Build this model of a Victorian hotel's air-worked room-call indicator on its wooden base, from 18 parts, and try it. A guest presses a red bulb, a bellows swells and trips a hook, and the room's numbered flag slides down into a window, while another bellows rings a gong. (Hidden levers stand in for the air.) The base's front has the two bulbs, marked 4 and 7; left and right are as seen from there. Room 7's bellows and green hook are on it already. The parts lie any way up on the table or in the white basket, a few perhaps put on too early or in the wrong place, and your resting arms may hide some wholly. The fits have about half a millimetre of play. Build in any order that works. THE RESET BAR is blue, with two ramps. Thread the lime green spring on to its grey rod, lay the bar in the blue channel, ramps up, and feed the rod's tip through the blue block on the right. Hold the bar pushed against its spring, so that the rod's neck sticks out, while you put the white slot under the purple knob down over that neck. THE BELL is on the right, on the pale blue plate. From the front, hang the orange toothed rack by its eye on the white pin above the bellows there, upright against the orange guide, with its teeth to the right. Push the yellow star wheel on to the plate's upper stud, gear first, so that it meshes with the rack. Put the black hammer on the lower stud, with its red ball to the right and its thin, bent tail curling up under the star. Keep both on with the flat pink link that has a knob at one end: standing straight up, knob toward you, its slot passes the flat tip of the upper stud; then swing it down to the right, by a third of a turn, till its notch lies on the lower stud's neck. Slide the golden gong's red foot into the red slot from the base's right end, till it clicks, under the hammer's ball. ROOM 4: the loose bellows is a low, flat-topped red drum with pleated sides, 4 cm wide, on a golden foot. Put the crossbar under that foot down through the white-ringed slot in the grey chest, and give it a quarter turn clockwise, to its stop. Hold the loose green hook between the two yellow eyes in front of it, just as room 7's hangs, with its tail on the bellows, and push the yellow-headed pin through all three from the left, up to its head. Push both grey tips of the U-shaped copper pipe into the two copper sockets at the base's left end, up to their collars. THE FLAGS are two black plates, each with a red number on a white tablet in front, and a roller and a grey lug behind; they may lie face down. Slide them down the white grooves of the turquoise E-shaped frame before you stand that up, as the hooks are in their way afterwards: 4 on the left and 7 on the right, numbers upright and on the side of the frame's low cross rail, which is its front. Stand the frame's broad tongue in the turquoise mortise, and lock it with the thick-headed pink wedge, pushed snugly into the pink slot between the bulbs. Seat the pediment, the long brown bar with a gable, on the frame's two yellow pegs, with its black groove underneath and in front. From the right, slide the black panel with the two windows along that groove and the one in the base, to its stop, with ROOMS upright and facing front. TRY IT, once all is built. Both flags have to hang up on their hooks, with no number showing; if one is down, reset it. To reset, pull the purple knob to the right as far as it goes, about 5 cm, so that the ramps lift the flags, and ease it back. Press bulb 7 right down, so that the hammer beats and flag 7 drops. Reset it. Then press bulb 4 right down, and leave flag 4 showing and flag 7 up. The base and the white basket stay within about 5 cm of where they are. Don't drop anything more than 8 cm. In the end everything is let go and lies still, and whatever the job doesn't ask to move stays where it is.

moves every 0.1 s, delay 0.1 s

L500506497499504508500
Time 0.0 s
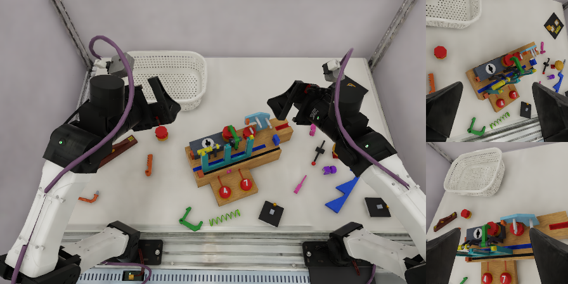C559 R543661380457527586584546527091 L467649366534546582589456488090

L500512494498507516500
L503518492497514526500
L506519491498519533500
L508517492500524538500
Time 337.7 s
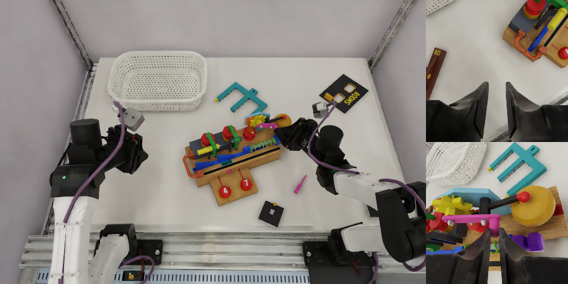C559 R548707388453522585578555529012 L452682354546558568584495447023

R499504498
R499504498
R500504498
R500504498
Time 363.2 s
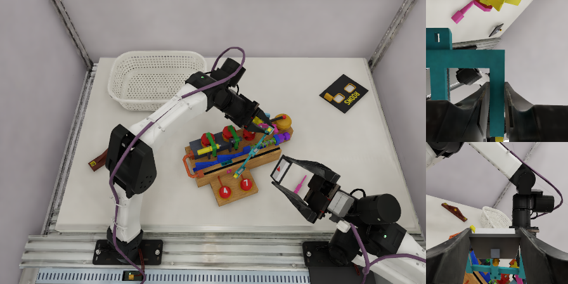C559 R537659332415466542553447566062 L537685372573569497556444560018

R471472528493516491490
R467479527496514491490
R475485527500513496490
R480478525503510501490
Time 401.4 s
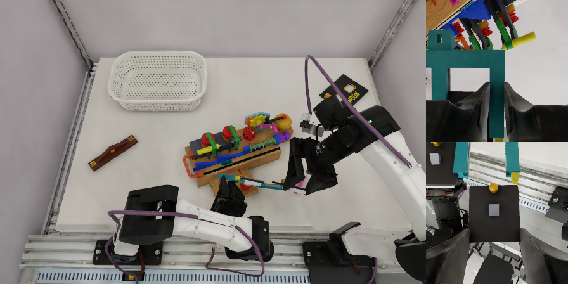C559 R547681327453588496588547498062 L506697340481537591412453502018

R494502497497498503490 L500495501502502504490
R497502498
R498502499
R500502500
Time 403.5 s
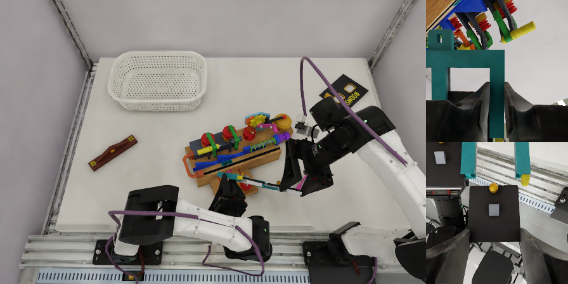C559 R545682326451587492587549499062 L506695340482535592414449502018

R496510504498501500490
R496506504
R496503504
R496501504
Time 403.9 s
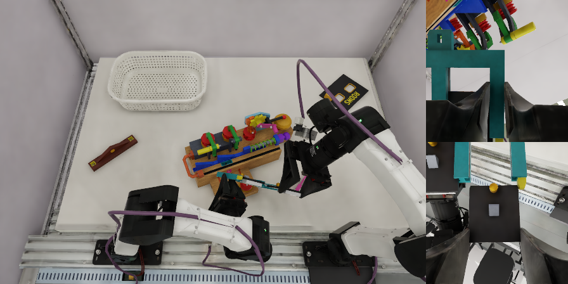C559 R545684327452587490588548498062 L506696340482535592414449502018

R496500503
R496500503
R497500503
R497500502
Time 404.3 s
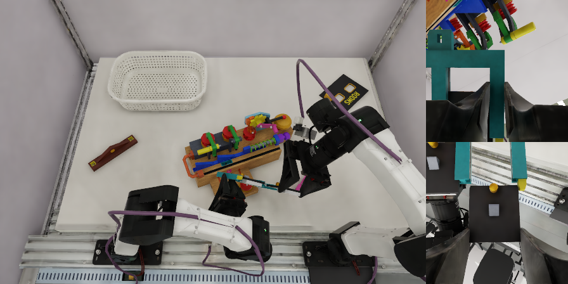C559 R544684327451587491587549498062 L506696340482535592414449502018

R497500501
R498500500
hold
hold
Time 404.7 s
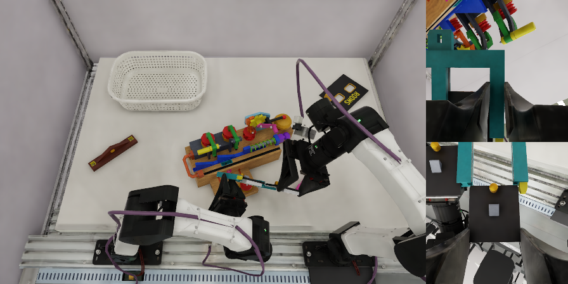C559 R544685328451587492587549498062 L506696340482535592414449502018

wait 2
R499499498
R498499497
R498499498
hold
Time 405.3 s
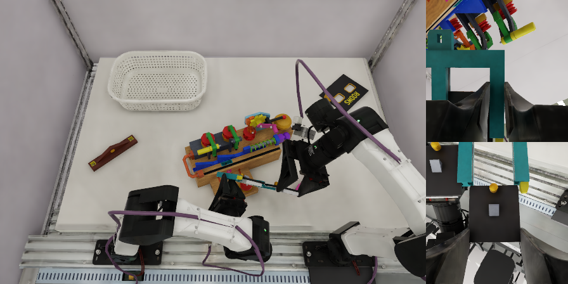C559 R543685327451587491587549498062 L506696340482535592414449502018

hold
R499499501
R499501502
R498502502
R498503503
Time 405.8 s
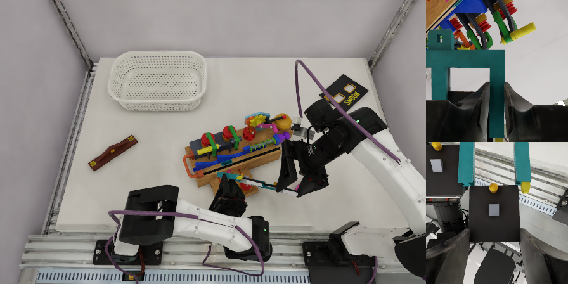C559 R543685327451587491587549497062 L506696340482535592414449502018

R498503502
R498503502
R498503502
R499503502
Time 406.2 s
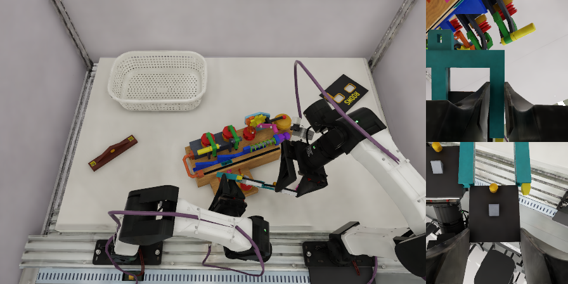C559 R543685327451587491587549497062 L506696340481535592414449502018

R499502502
R499502502
R499501502
R499501502
R499501502
R499501502
R499501502
R499501502
R499501502
R500501502
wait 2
R501502502
R501502503
R502502504
R502503504
R502503504
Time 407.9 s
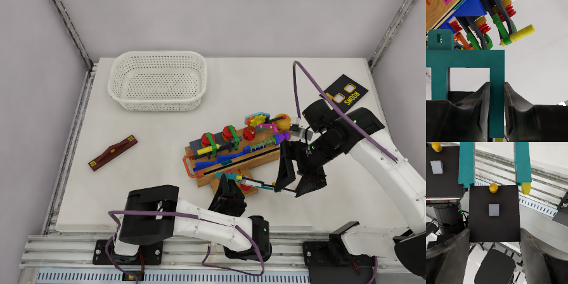C559 R542686328451586490587549497062 L506696340481536591415448502018

R502503504 L501498500
R502502504 L502499500
R502502503 L502499500
R502502503 L502498500
R502502503 L502498500
R502502503 L502498500
R502502503 L502499500
R502502503 L502499500
R502502503 L501499500
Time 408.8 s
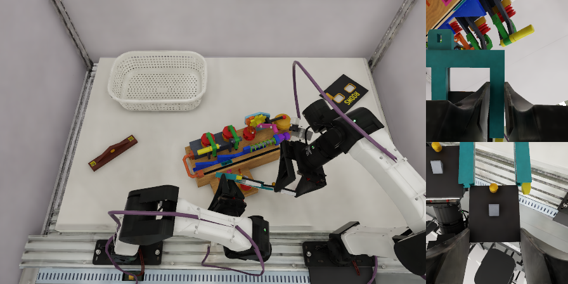C559 R542686328450586490586550498062 L506696340481536591415448502018

R502502503 L501499500
R502501503
R502501503
R502502503
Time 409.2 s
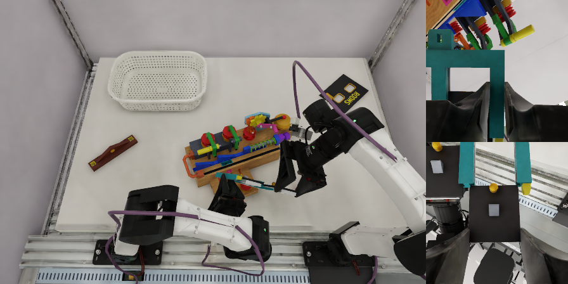C559 R543686328450586490586551498062 L506696340481536591415448502018

R502502504
R502503504
R503503505
R503503505 L501498500
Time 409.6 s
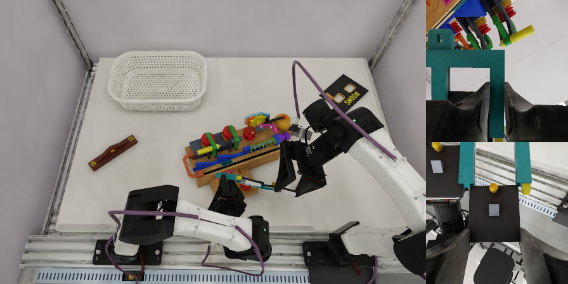C559 R543686328449585489586551498062 L506696340481536591415448502018

R503503504 L501498500
R502503504 L501498500
R502502504502502498490 L501498500
R502502504502502498490 L501498500
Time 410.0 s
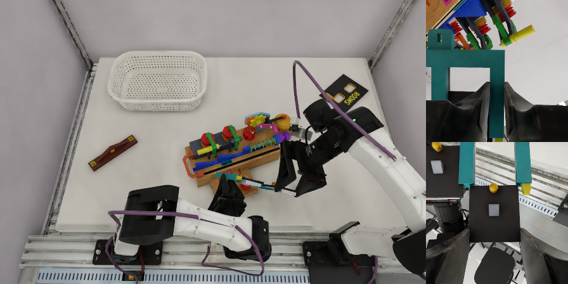C559 R543686328449585489586551498062 L506696340481536591414448502018

R502502504502502498490 L501498500
R502502504502502498490 L501498500
R502502504502502498490 L501498500
R502502504502502498490
R502502504502502498490 L501498500
R502502504502502498490
R502502504502502498490
R504499501501501499490
R505497497500501499490
R504496498
R504496499501501500490
R502498499
R501499499501500499490
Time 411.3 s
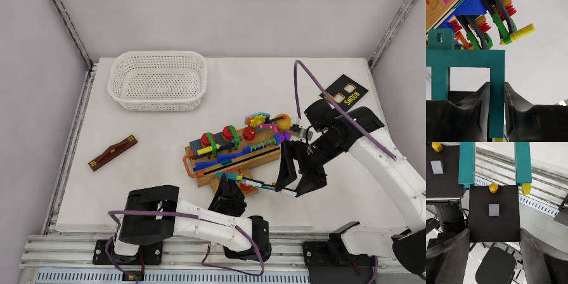C559 R543686328448585488585552497062 L506696340481535592414448502018

hold
R501500499
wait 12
R503500500
R504501501
R503501501
R503501501
R503501501
R502501501
R501502501
R501503502
R501504502
R501504502
R501504502
R501504502
R501503501
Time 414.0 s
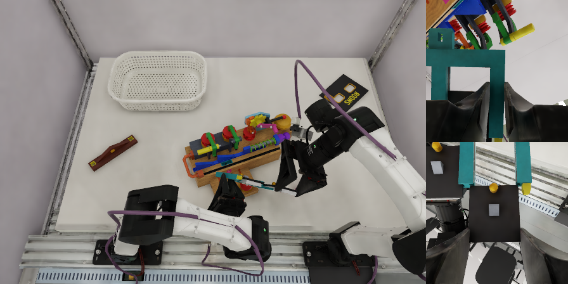C559 R543686328448584488585553497062 L506696340481536592414449502018

R501503501
R501503501
R501503501
R501503501
R501503501
R501503501
R501503501
R502504502
R503504504
R503504504
R503504504
R503504504
R503504504
R503504504
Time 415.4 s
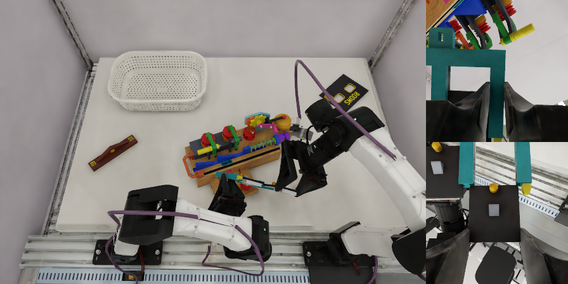C559 R543686328447584488585553497062 L506696340481536592414449502018

R503504504
R503504504
R503504504
R503504504
R503504504
R503504504
R503504504502501498490
R503504504
R504505504
R504505505502501497490
R505505505502501497490
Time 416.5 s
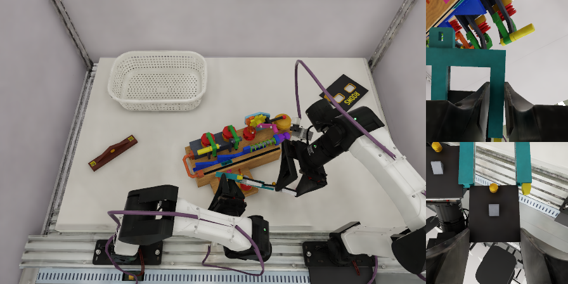C559 R543687328447584488584554497062 L506696340481536592414449502018

R505505505502501497490
R505505505502501497490
R505504505502501497490
R504504505503500497490
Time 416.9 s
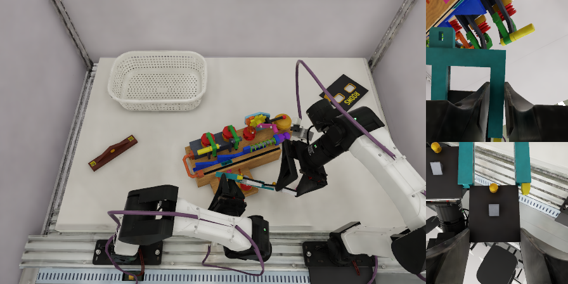C559 R543687328446583487584554496062 L506696340481536592414449502018

R504504505503500497490
R504504504503500497490
R504504504503500497490
R504503504503500497490
R504503504503500497490
R504503504503500497490
R504500501503500498490
R504497498502499499490
R504496497503499499490
R503495497504499500490
R502496497504499500490
R501498498504499500490
R501499498503499500490
R501499498
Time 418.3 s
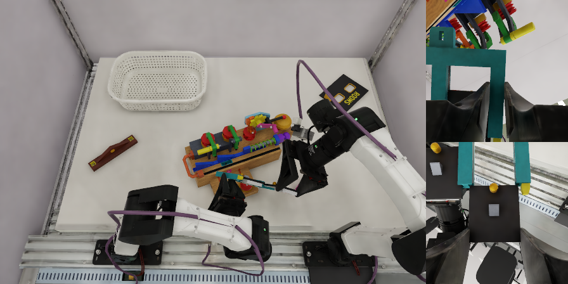C559 R543687328446584488584554496062 L506696340482535592414449502018

R501499498
R501499498
R501499498
R501499498
R501499498
R501499498
R501499498
R501499498
R501499498
R501499498
R501499498
R501499498
R501499499
R502499500
R502499500
R502499500
R501499500
R500500500
R499501500
R499502501
R499502501
R499502501
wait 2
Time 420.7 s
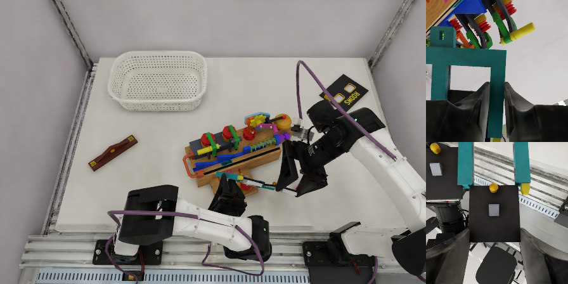C559 R543687328446584488584554497062 L506696340481535592414449502018

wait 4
R499501502
R499501503
R499501504
R499502504
R499502504
R499502504
R499502504
R499502504
R499502504
R499502504
R499502504
R499502504
R499502504
R499502504
R499502504
R499502504
R499501505
R499501506
R499501506
R499501506
R499500506
R499500505
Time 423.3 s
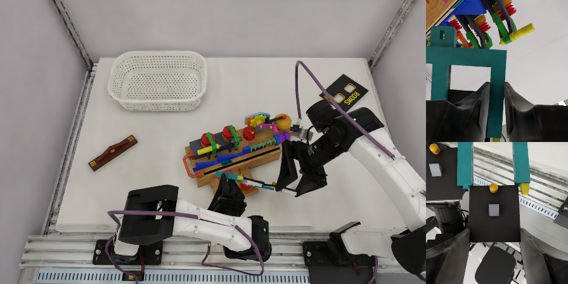C559 R543688329446584488584554498062 L506696340481535592414449502019

R499500505
R499500505
R499500505
R499500505
R499500505
R499500505
R499500505
R499500505
R501498502
R503496498502499501490
R503495498503499501490
R504495497504499502490
R502496496
R501497495 L497500501499499504490
R500497494 L496501501499499505490
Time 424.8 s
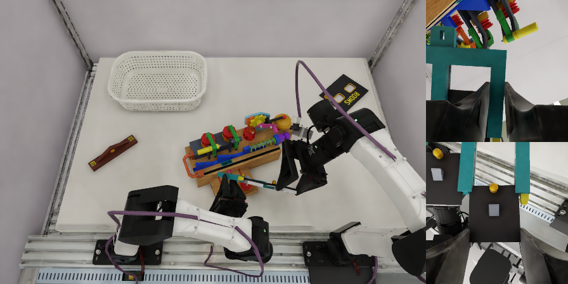C559 R544688330446583491584555502062 L507696340484535592412453502019

R501497494498501500490 L496501501499499505490
R501496493 L496501501499499505490
R501496493 L496501501499499505490
R501496493 L496501501499499505490
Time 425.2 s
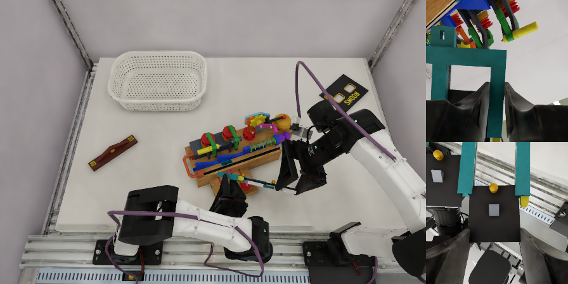C559 R543688330445583491583555502062 L507695340484534592412453502019

R501496493 L497502501499499504490
R501496493 L497503500499499504490
R501496493 L497503500499499504490
R502496493 L497503500499499503490
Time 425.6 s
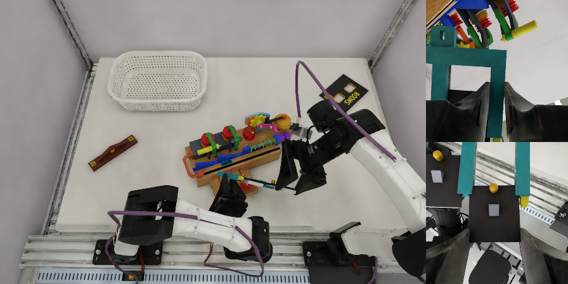C559 R543688330445583491583555502062 L507695340483534592412452502019

R502497494 L497503500499499503490
R502497494 L497503500499499503490
R502498495 L497503500499499503490
R501499496 L497503500499499503490
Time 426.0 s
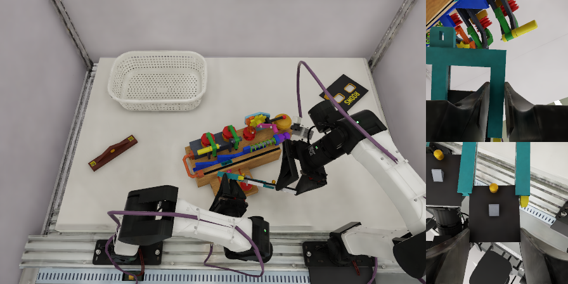C559 R543688330445583492583555501062 L507695340483534592412452502018

R501499497 L497503500499499503490
R501499497 L497503500499499503490
R501499497 L497502500499499503490
R501499498 L497502500499499503490
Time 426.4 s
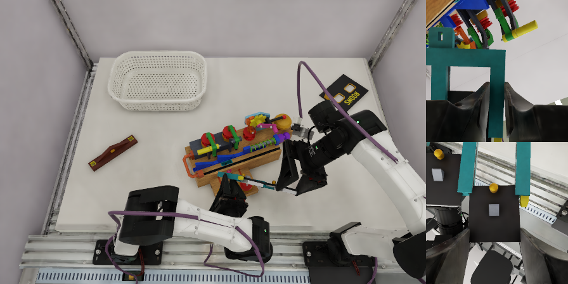C559 R544688329445583491583555500062 L507696340483535592413451502018

L497500500
L498499500
L498499500
L498498500
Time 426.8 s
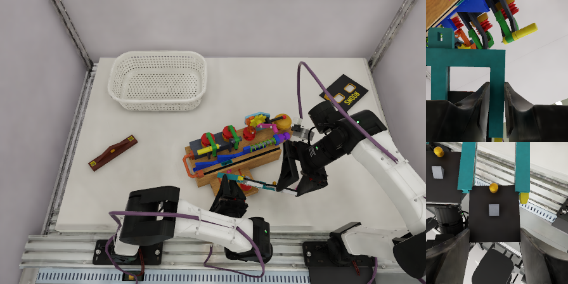C559 R544688329445583490584555499062 L507696340483535592413451502018

L498498500
L498498500
R500499502 L498498500
R500499503 L499498501
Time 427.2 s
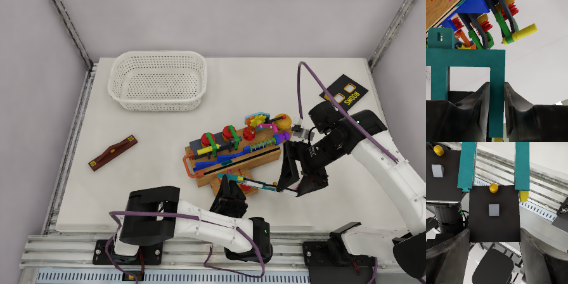C559 R544687328446583490584554499062 L507696339482536592413451502018

R500499504 L499497501
R499500504 L499497501
R498501505 L499497501
R497502505 L499497501
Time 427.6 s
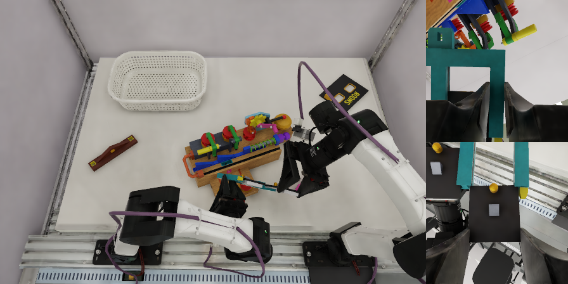C559 R544687328446584490584554499062 L506696339482536592413451502018

R496503506 L499497501
R495504506 L499497501
R496504505 L499497501
R496504505 L499498500
R496504505 L499498500
R496504506 L499498501
R497504505 L499498500
R496504506 L499498500
R497504505 L499498500
R497504505 L499498500
R497503505 L500498500
R498503503
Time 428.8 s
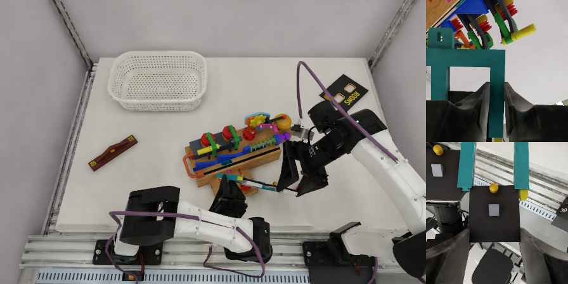C559 R544687329446584490584554500062 L506696340482535592413450502018

R499503502
R499502501
R500502500
hold
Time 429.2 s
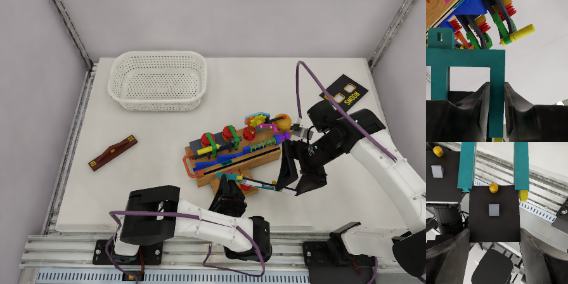C559 R543688329446583491584554500062 L506696340481535592414449501018

hold
hold
R500499499
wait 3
R499500500
R498502501
R497504502500499499490
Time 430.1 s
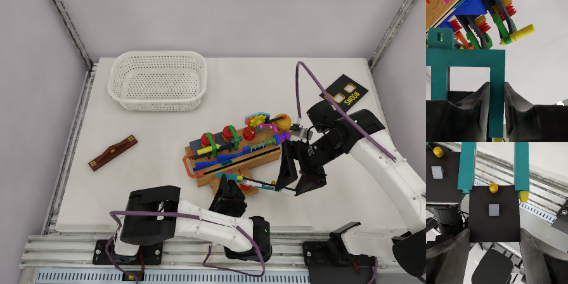C559 R543688329446583491584555500062 L506696340481535592414449501018

R496506503
R496507502499499498490
R496507502 L498502500
R496507502 L498502500
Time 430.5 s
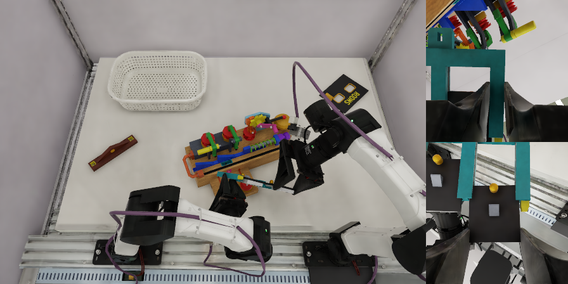C559 R542689331446584491584554501062 L507695340482534592413450501018

R496508502498500498490 L498502500
R496508502 L498502500
R496508502 L498502500
R496508502499499498490 L498502500
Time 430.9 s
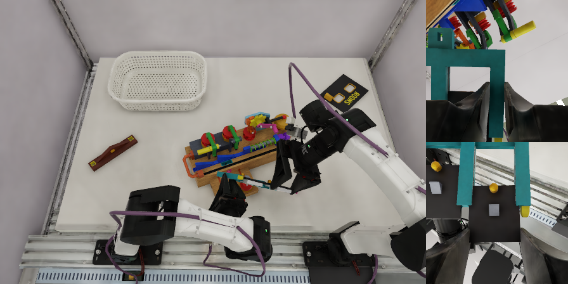C559 R541691332447584490585553499062 L506695340482534592414449502018

R496508502 L498502500
R497506501
R498505500
R500503499
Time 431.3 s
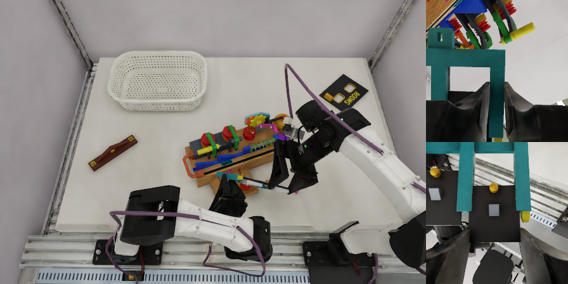C559 R540693332448585489585552499062 L506696340481535592414449502018

R500503499
R500502499
R500502499
R500502499
